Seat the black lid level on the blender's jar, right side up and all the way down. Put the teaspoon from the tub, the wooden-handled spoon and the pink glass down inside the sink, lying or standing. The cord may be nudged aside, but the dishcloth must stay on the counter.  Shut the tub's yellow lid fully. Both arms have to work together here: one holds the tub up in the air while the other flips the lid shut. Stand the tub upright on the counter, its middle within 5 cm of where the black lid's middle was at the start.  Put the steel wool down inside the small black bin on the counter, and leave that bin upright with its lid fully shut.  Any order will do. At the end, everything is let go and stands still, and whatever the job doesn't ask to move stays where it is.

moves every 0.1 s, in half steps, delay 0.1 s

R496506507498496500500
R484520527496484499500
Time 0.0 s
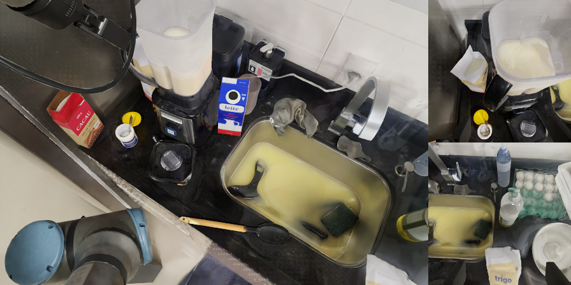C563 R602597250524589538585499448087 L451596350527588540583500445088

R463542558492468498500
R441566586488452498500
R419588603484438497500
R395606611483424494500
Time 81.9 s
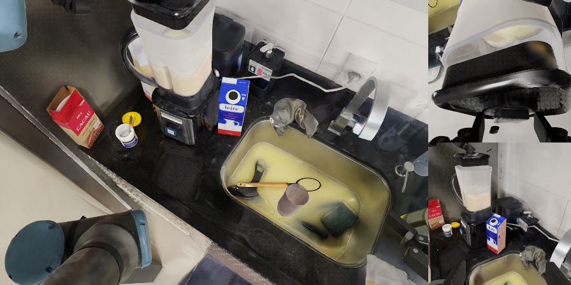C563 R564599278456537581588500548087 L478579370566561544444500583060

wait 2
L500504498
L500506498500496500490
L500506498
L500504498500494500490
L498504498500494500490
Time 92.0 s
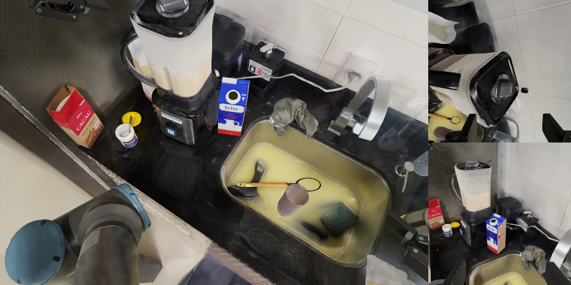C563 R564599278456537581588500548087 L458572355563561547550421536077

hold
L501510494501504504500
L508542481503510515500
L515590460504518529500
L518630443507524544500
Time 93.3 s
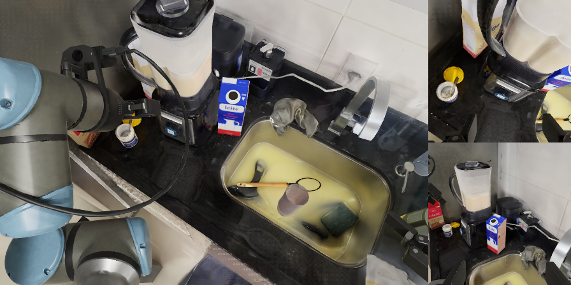C563 R564599278455537581588500548087 L455634330518584551598483495077

L483542484514508521500
L493518494506504509500
L498504498
hold
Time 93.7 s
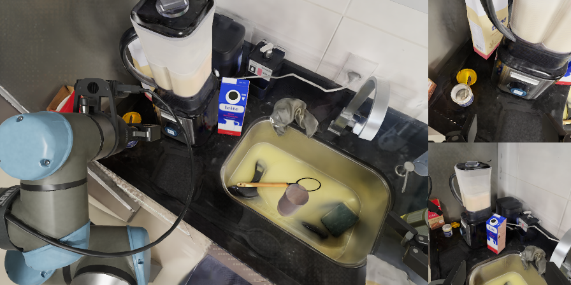C563 R564599278456537581588500548087 L453640328512582556599492490077

hold
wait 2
L497504504498496500500
L491514514498490502500
L482532529495482503500
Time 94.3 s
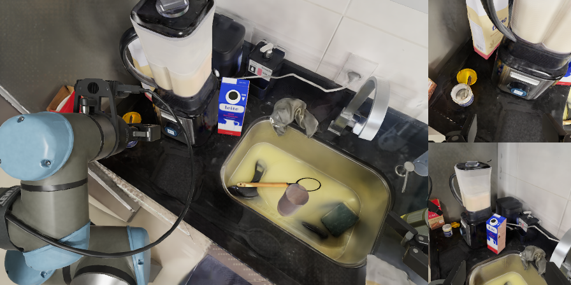C563 R564599278455537581588500548087 L452640328511582556599492492077

L473550539494474507500
L468566546494466509500
L468578546496460511500
L468586544499456512500
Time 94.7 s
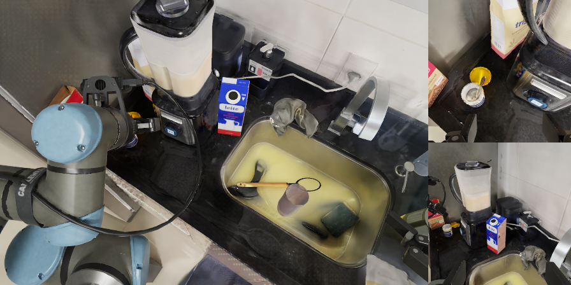C563 R564599278455537581588500548087 L447649336498584554599497510077

L470588537505454513500
L472586527513454515500
L474578515519456516500
L477568503523460515500
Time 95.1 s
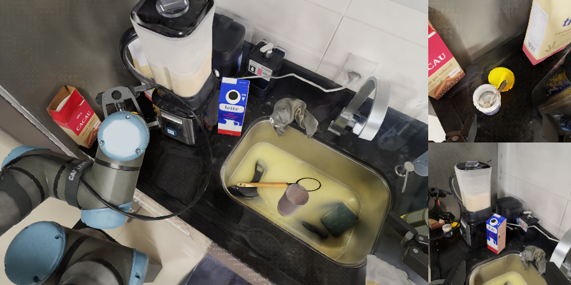C563 R564599278455537581588500548087 L441667343471579554591504542077

L478556495526466514500
L480544490527472510500
L482530486523478509500
L486520487519482506500
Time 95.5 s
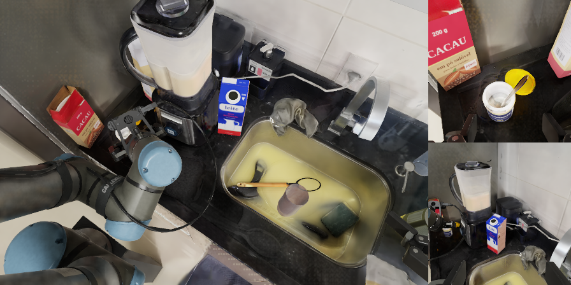C563 R564599278455537581588500548087 L437676341455567559581502559077

L493510492511490504500
L496506497506496501500
hold
hold
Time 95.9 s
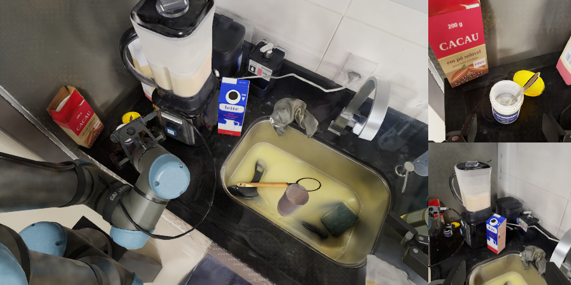C563 R564599278455537581588500548087 L437677340451563560578500563077

hold
hold
L499504504
L496514511
L491526523
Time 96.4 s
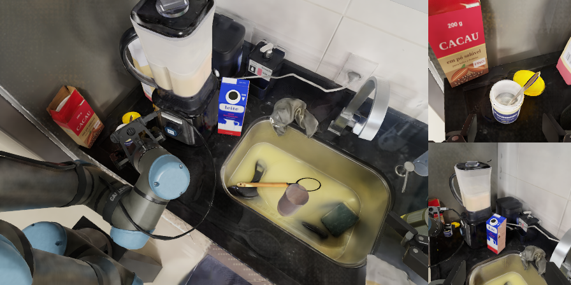C563 R564599278455537581588500548087 L436677340451563561578500563077

L485540532
L480548535
L475552533
L471550529
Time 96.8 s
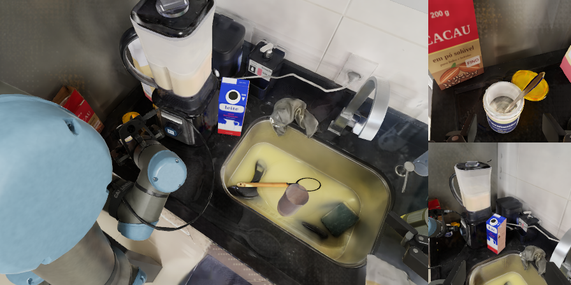C563 R564599278455537581588500548087 L434684346451563561578500563077

L471546522
L474536515
L484524509
L493510505
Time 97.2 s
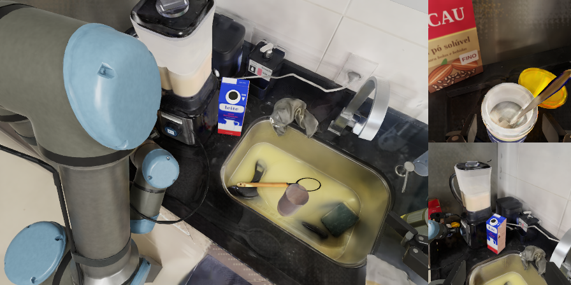C563 R564599278455537581588500548087 L429692350451563561578500563077

hold
hold
hold
hold
L500500500500500500460
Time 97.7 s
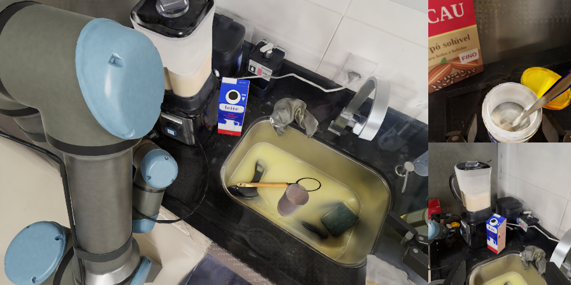C563 R564599278455537581588500548087 L428693350451563560578500563077

L500500500500500500460
L500500500500500500460
L500500500500500500460
L500500500500500500460
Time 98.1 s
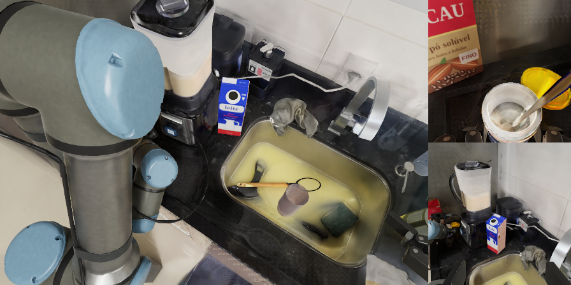C563 R564599278455537581588500548087 L428693350451563560578500563053

L500500500500500500460
L500500500500500500460
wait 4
L515466487
L532434472500502500490
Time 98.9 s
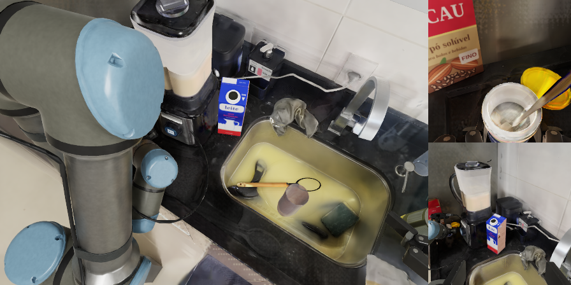C563 R564599278455537581588500548087 L429692350451563560578501563053

L545406460502508498490
L546412459500512500490
L544412458500514500490
L546412459500516500490
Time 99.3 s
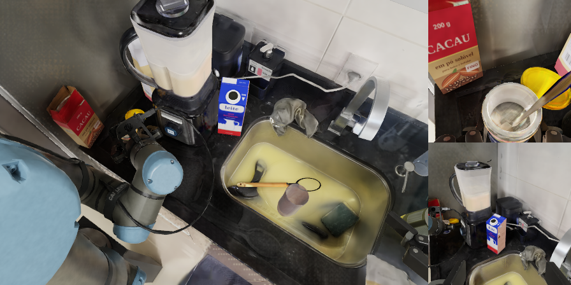C563 R564599278455537581588500548087 L436677343454563563581501559053

L546412459502516498490
L546412459502516500490
L546412459502516500490
L546412459500516500490
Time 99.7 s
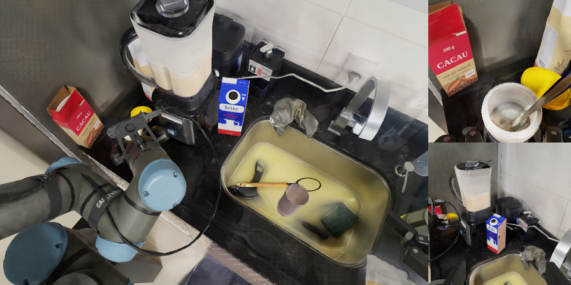C563 R564599278455537581588500548087 L445659335462563568587501549053

L546412459500516498490
L546412459500516500490
L528444473502510500490
L512476490
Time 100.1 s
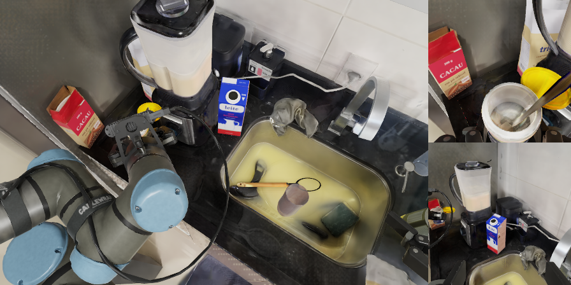C563 R564599278455537581588500548087 L453644327469563571592500540053

hold
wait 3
L506504499498502500490
L527512500494512499490
L558520498491526496490
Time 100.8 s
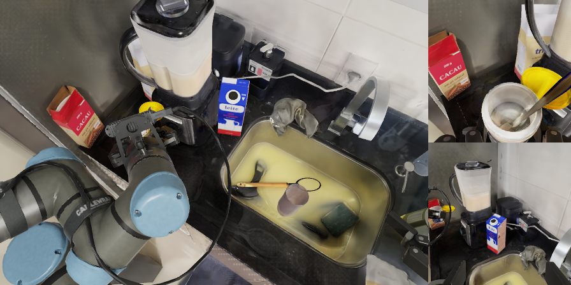C563 R564599278455537581588500548087 L454645328469563571592500539053

L589528494489540496490
L613534487489552496490
L633536479488562498490
L645532469491570496490
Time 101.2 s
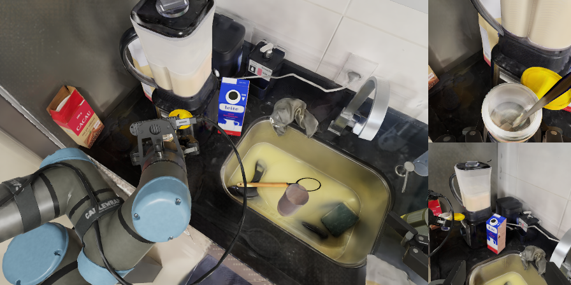C563 R564599278455537581588500548087 L471650326490569572599500514053

L652526457495576497490
L650518446501578496490
L644512436505578497490
L631504432509574496490
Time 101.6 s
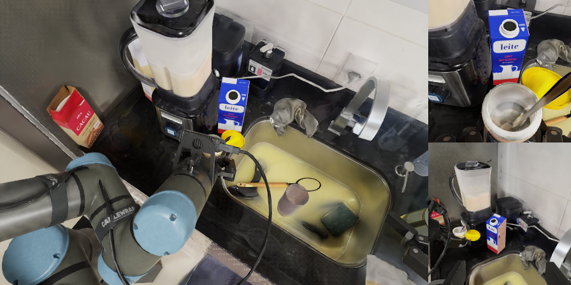C563 R564599278455537581588500548087 L498654318526570567594497466053

L613498430511568496490
L590496433513556497490
L565496446511542496490
L538496465507526497490
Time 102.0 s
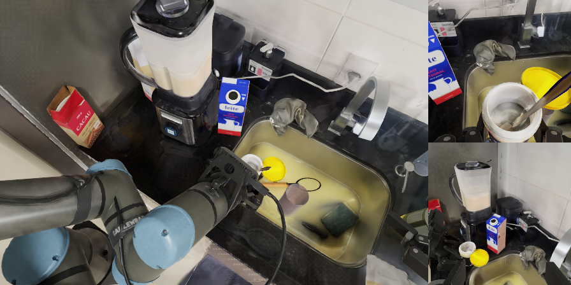C563 R564599278455537581588500548087 L520653305555564554570500429053

L515498485502512498490
L505500495
hold
hold
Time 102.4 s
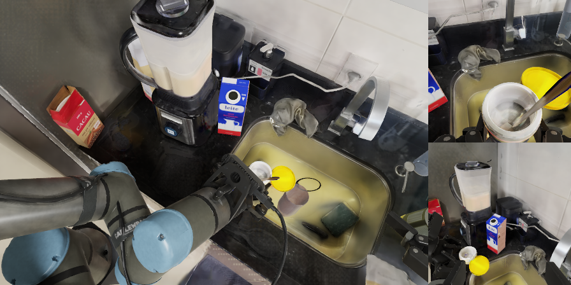C563 R564599278455537581588500548087 L522653303558563552567500426053

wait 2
L500502500
L497508504499504506490
L492518507499508512490
L489528514499514516490
L486536518498518518490
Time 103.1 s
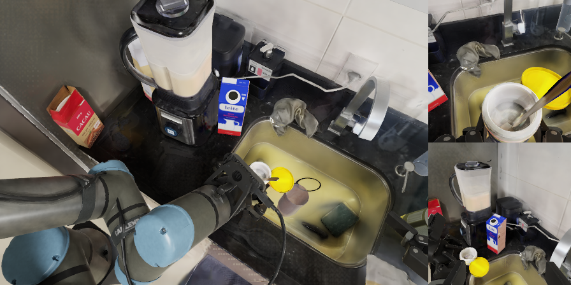C563 R564599278456537581588500548087 L521655304557566550564503423053

L480542518495522522490
L476546517495524523490
L472548517493528523490
L470548516490530520490
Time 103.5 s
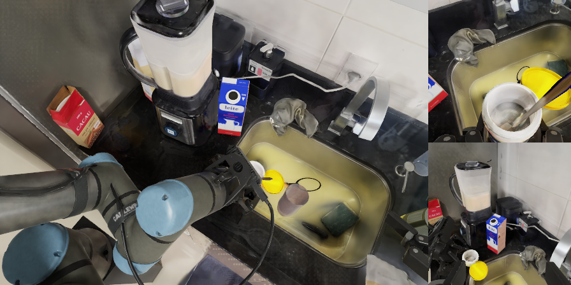C563 R564599278456537581588500548087 L518663307554574540552508415053

L468546514488534518490
L469542510487534514490
L470536508488536508490
L472526506487534501490
